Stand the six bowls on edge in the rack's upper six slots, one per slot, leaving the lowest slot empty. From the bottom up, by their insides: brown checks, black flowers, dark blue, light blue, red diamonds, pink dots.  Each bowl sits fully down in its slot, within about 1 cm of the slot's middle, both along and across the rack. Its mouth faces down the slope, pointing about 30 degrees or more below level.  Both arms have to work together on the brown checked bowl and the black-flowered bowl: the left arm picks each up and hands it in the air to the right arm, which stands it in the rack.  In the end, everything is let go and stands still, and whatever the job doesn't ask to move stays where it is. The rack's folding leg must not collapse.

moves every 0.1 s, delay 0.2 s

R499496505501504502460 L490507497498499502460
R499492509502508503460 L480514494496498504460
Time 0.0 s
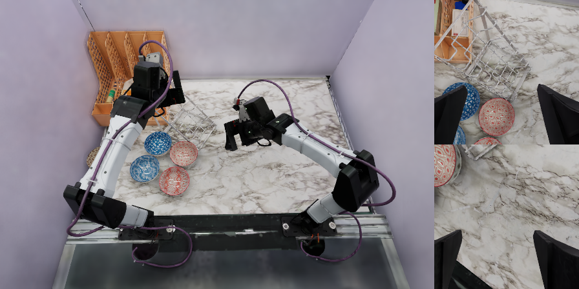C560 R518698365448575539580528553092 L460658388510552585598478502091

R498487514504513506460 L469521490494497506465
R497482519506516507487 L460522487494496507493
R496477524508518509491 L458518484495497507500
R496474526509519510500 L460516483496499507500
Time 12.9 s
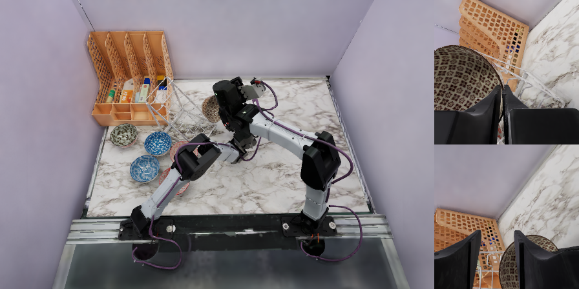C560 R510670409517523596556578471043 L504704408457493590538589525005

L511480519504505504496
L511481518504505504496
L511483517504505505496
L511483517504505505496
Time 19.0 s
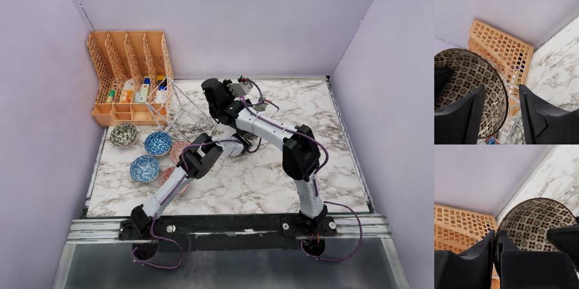C560 R500678418516525596557577470008 L510698417462485591534589529045

R500495500 L529490468
R500494500 L526495470
R499494502502499503493 L508508467494501501500
R500495503502498506493 L490521465490503502500
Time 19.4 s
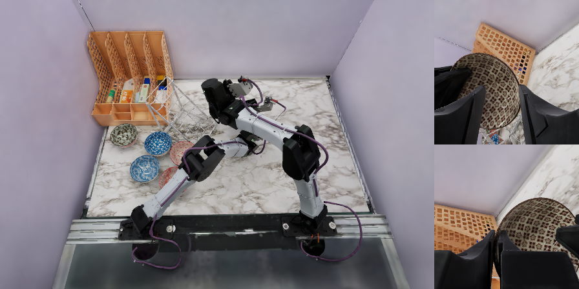C560 R500678417516525595557577470008 L516691412463483591537588531045

R499496504501497508493 L477529460486504502500
R499496504501496508493 L480515470490503498500
R499494504501494511493 L479510473493503494500
R501492505501492514493 L477517472492504495500
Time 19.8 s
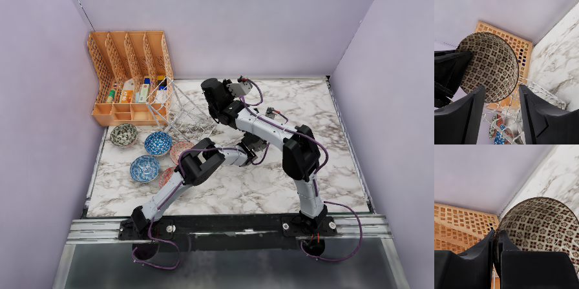C560 R499677417514525596555578471008 L515694401468490594534591522045

R504490506501491517493 L469531468489505500500
R506485504502493515493 L476529475490504501500
R508474501504492517493 L475525478491504499500
R507464499505491519493 L473524479491505498500
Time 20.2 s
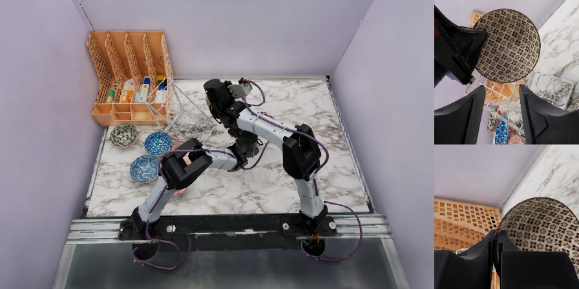C560 R498682419508530595551581471008 L507693393471497596540590515045

R509460498506490522493 L464528475489506500500
R508461499506492519493 L471524480491505500500
R509465498506492519493 L469522482491504499500
R508469495506491520493 L466524483490504499500
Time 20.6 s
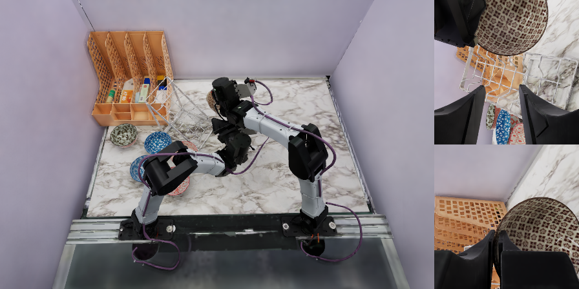C560 R500680419499531595542586472008 L498695387476504597543590507045

R508471493506489521493 L456528480487504500500
R507470494506491518493 L464524485489503501500
R506467494508491520493 L461522488489501499500
R504466491510491521493 L458526489487501500500
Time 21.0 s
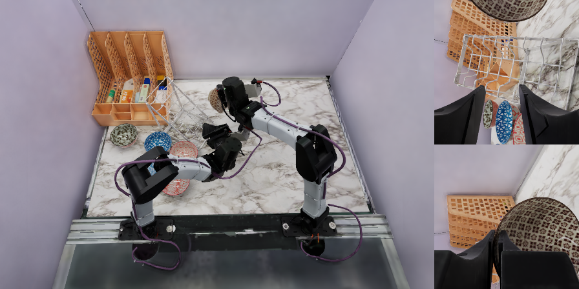C560 R503679419492531595534590473008 L491696381482510598547588499045

R504468487510490523493 L450530486485502501500
R503468489510492519493 L458526488487501501500
R499466488511493521493 L459525491487501500500
R495466484512494522493 L459528493485501499500
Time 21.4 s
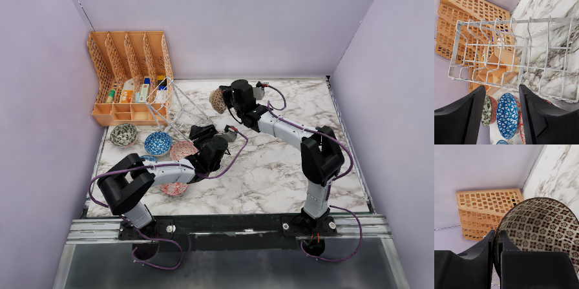C560 R505680417482529594523594475008 L479696378487520597552585490045

R494469480513494524493 L450533493482501499500
R495469483512495521493 L458530493485500500500
R488468481513496520493 L461529495484501499500
R479467477514497520493 L462531497482501499500
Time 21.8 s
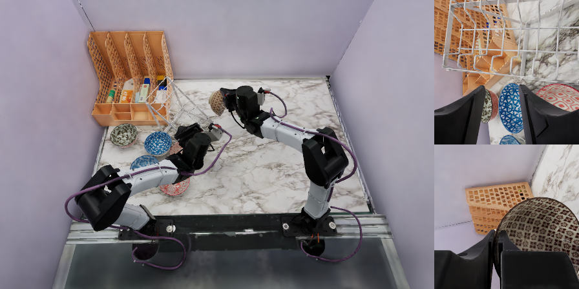C560 R505681414478524594511597478008 L467696377489528595556581482045

R473470472514498521493 L453533499480501498500
R479473476512499519493 L461530497483500498500
R485477481511501517493 L464529497482501496500
R490482486510503515493 L466530498481502495500
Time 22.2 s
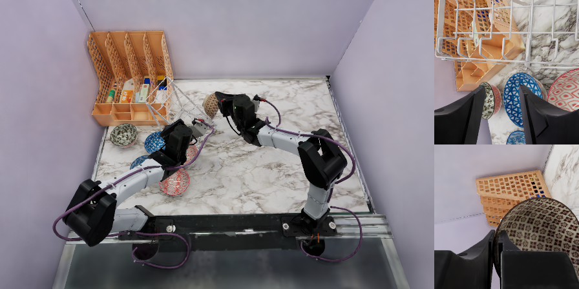C560 R500680410474517595501598483008 L456697378490537592560576476045

R488489486509504514493 L458529501479502494500
R490495489507503511493 L467520502484501495500
R488499488505502510493 L473515503485503494500
R491500489505502509493 L473516503484505493500
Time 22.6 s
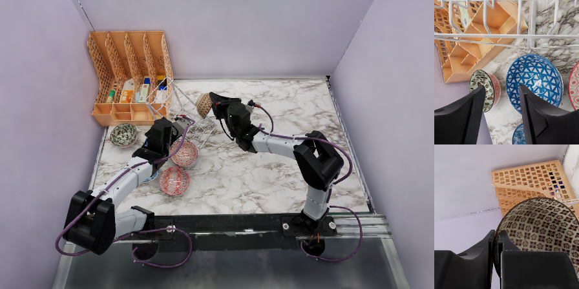C560 R494676404475506597489599491008 L440701378491551585567567468045

R493498489505503509493 L465518505482504491500
R495497491505501508493 L470520503485503494500
R496497491504501507493 L475528502483505493500
R497497493504500507493 L477534500482506491500
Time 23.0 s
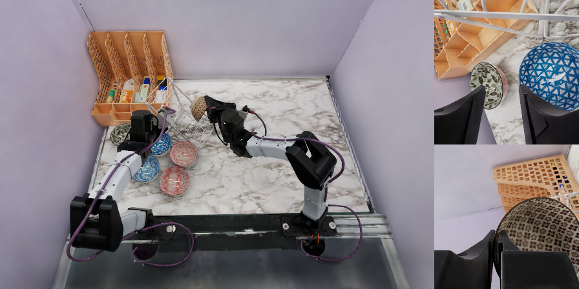C560 R489677401477503597485599493008 L429700381494559581573557463045

R498497494503501507493 L472532502482505490500
R498499494503500506493 L474527502485503492500
R498498495503499505493 L484528499486505492500
R500496496503498505493 L490528498487506492500
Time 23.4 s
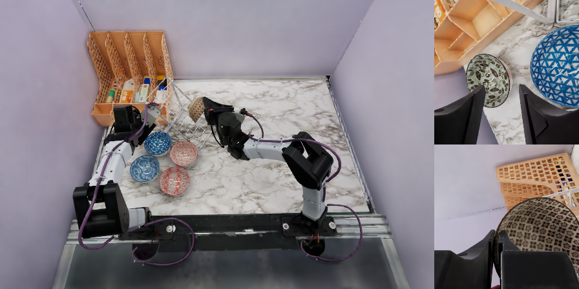C560 R488677400479502598482598494008 L419704382500568573578546457045

R501495496503498505493 L488529498488505493500
R501496496503498505493 L488528498489503493500
R501496496503498504493 L492526497490503494500
R500497497502498504493 L493523498491503495500
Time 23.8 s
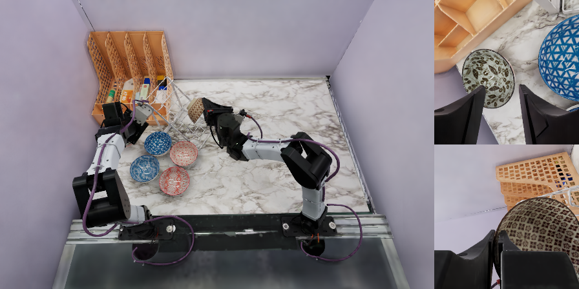C560 R487678400479501598481598495008 L414707382506573568580537453045

R499497498502498503493 L493522498491503496500
R499497498 L493522498491503496500
R499498499 L493523497491502495500
L494523496492502496500
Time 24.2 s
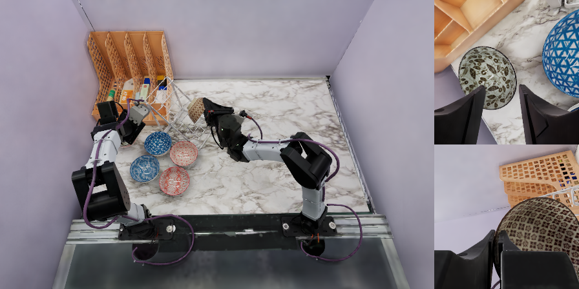C560 R488677399479499598478597497008 L412709383510575565580533450045

L496521496493502496500
L498519496493502497500
L500518497494502498500
L500517497494501498500
